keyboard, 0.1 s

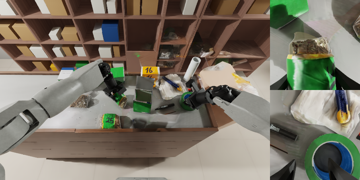R 295 646 372, -32 87 39, 77 -1 64, 49. L -98 684 410, 32 90 -30, -68 0 -73, 54. Base. Camera 727, 0 83 56, 100 0 0

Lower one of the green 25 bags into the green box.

L> r3 x41
